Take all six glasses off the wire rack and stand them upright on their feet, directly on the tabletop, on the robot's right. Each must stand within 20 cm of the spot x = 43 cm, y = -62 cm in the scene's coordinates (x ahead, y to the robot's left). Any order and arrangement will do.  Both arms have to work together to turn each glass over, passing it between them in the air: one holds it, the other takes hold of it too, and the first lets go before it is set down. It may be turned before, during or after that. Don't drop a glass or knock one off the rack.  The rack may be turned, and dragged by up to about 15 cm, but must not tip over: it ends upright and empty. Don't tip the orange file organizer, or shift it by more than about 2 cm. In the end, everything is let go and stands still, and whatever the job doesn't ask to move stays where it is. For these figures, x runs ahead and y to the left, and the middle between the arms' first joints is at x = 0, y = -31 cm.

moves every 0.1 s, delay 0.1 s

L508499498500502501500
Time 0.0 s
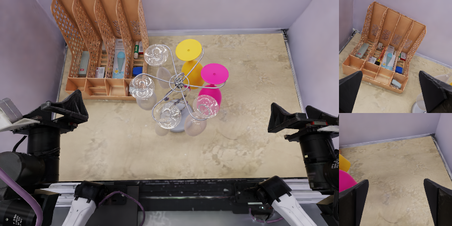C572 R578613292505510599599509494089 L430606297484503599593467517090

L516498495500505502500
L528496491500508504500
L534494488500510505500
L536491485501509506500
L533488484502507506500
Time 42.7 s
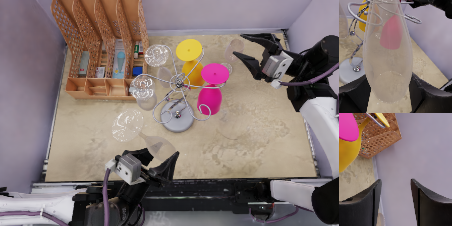C572 R546611338406500535519416551046 L497627268555499584577461449053

R488482494510499496500 L516468497484521486490
R487481493510499496500 L517466498483522484490
R487480494510499496500 L519465499482522484490
R487481494510499496500 L520465498482523484490
R487482494510499496500 L521464499481523484490
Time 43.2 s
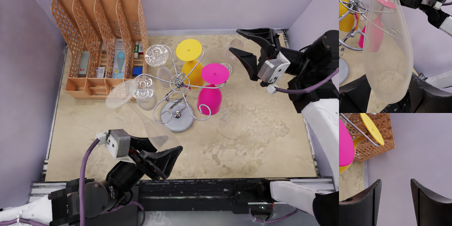C572 R540603334405500532514409540046 L500616271569502573559440446053

R486483493510499496500 L521465500481524484490
R485483493510499496500 L520466501480524484490
R484483493510499496500 L518464500480524483490
R484483493511499497500 L516461500480525483490
R484483493511499497500 L513457501481525483490
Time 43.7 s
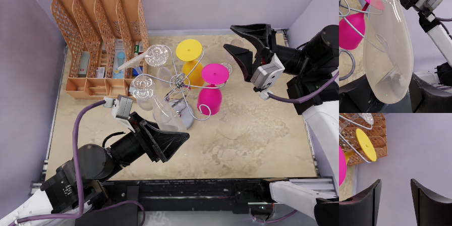C572 R534596330404500529509404528046 L505609277582508557539420455053

R483484493510499497500 L510454503482524483490
R483482493511499497500 L509455503482524484490
R482481492511499497500 L508456503482524486490
R483482492511499497500 L506455505483524486490
R483482493511499497500 L504454506484524488490
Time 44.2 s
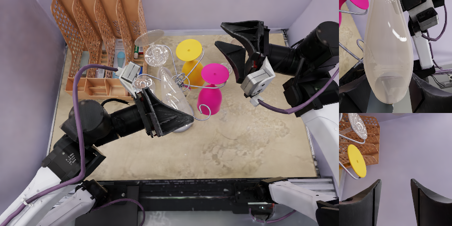C572 R526590326403500525504401516046 L509601283593508536518405474053

R483483493511499497500 L502455507484523489490
R482485495509499497500 L501457505486522490490
R483489498507499498500 L500462502488520492490
R485493501505499498500 L499467500491517493490
R490500506503500499500 L498472498496512495490
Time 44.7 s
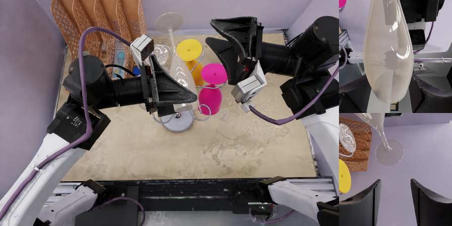C572 R518582321402499522502400503046 L511591289599505514506400496053

R491504509501500499500 L497476498499509495490
R490508512 L496479499500507496490
R489507512499499499500 L496481502501505497490
R488506511 L497482504501504497490
R489505511499498499500 L497483505501504497490
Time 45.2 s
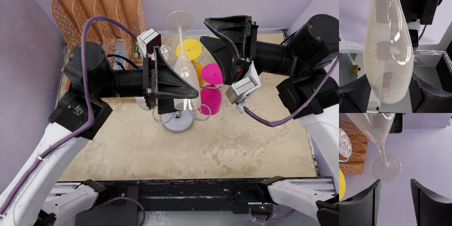C572 R515581321402499520501400500046 L511587288600503503503400502053

R489506510 L497485504500504497490
R491506510 L497486505501503498490
R494508509 L497487504502502498490
R496507509 L496487503504501497490
R497507509 L496488503504500498490
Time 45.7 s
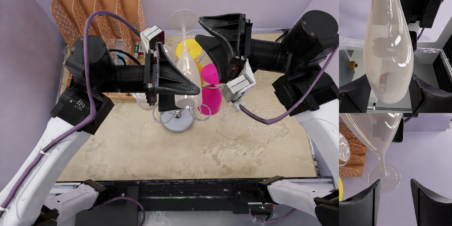C572 R513580321402499519501400499046 L512585288600502499502400505053

R497507509 L496490504504500498490
R497507509 L496489504504500498490
R498506508 L496491503504500498490
R498504505 L498494502503500498490
R500500502 L500497501
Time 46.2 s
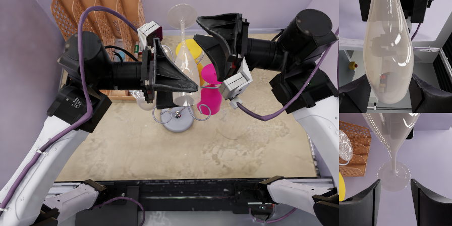C572 R512583323402500519500400501046 L511583289600501499501400504053

R500497500
R500497499
R500497499
hold
hold
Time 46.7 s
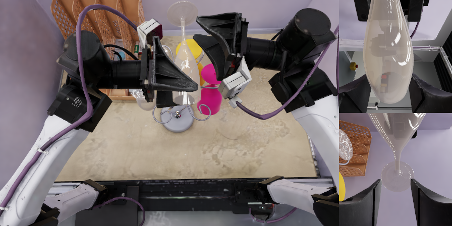C572 R512582323402500519500400501046 L511583289600500499500400502053

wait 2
R494498498501497500500
R488498497500494500500
R483498498500493500500
R483501499499493500500
R484504499499494500500
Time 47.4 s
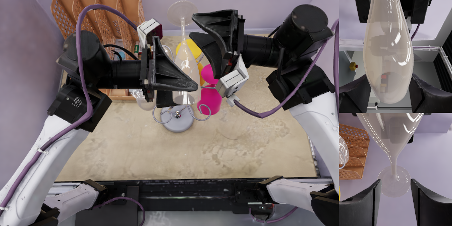C572 R509581323401500516500400500046 L511582289600500499500400502053

R488503498499494500500
R489501497499495500500
R490500497499495500500
R490500497499496500500
R492502498499496500500
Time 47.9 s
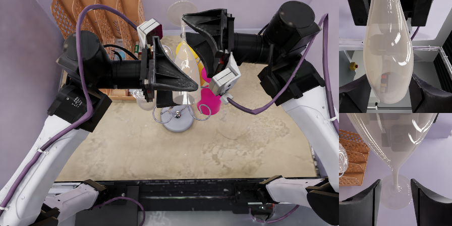C572 R504581324401500512500400500046 L511582289600500499500400502053

R494503499499497500500
R495503499499497500500
R496502498
R497501498
R498501498
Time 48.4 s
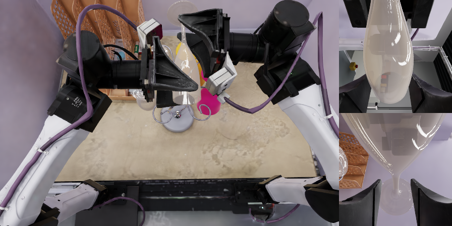C572 R503582324401500510500400500046 L511582289600500499500400502053

R498501498
R498501498
R499501499
R499501499
hold
